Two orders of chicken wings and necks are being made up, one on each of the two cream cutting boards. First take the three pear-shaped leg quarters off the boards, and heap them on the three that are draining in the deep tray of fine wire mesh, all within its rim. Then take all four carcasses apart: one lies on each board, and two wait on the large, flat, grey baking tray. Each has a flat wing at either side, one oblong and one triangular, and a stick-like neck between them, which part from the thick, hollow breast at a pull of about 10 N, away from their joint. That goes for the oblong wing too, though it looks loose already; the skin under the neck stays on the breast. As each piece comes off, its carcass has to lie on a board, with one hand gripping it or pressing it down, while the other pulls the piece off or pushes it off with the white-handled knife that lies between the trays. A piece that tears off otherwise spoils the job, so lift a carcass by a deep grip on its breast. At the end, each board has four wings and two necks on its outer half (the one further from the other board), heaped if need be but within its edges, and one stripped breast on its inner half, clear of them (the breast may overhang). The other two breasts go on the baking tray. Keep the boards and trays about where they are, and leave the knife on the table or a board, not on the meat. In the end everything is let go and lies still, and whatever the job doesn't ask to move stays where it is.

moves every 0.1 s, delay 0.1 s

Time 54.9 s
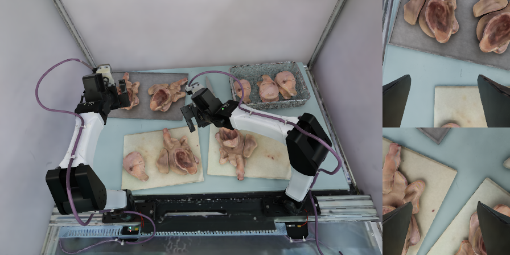C558 R491703384461570560586504551083 L410680399489557582599501512084

R474510486502503499500
R471507485503502499500
R472506487503503500500
R466508484503503500500
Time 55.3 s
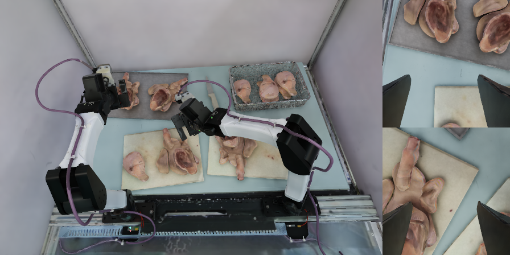C558 R481705378459570559584504554083 L410680399489557582599501512084

R473508486502503499500
R472510483502502499500
R472509485503503499500
R467510482503503499500
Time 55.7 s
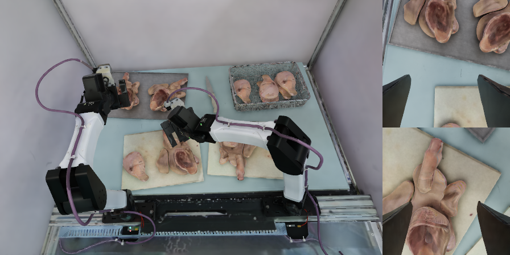C558 R472707373457569558582504557083 L410680399489557582599501512084

R474510485503503498500
R473511483502502498500
R474511484503503498500
R468511482503503499500
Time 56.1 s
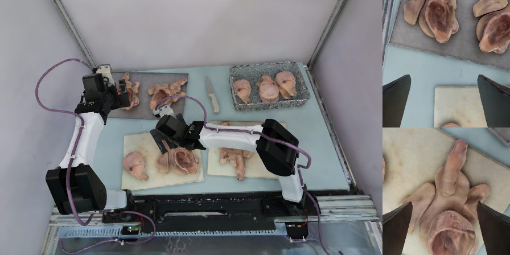C558 R462708367454568557581505559083 L410680399489557582599501512084

R478512484503503497500
R477514481502502497500
R477513482502503497500
R471513480503502497500
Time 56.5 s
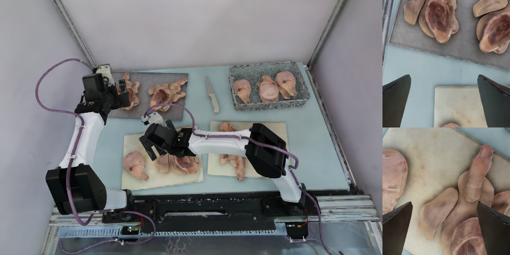C558 R452710362451566557579505561083 L410680399489557582599501512084

R480514483502503496500
R481517479502502494500
R481518480502502494500
R476517480503502495500
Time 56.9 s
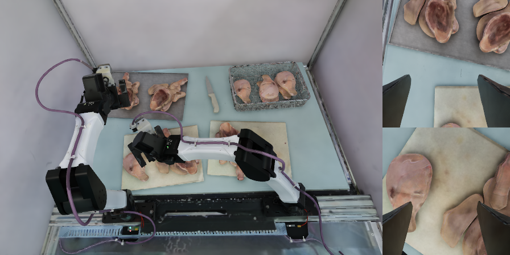C558 R440711356448564556577506564083 L410680399489557582599501512084

R483517482502503495500
R488518482502503494500
R493517486502503493500
R493515490502504494500
